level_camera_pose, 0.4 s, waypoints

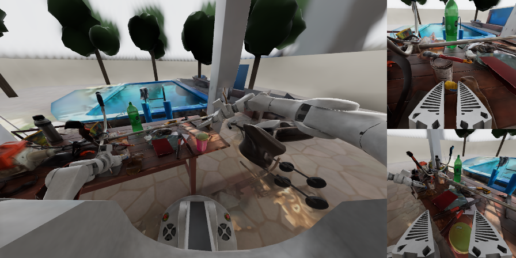R 53 358 702, -79 54 27, 33 0 95, 119. L -503 548 562, -17 56 81, 98 0 21, 36. Base. Camera 634, 0 50 86, 100 0 0
R513589426421554527533500595119 L374637390483556581598500521036 B500500500

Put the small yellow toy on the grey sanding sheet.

R513589426421555527533500595120 L366637383480556580597500524032
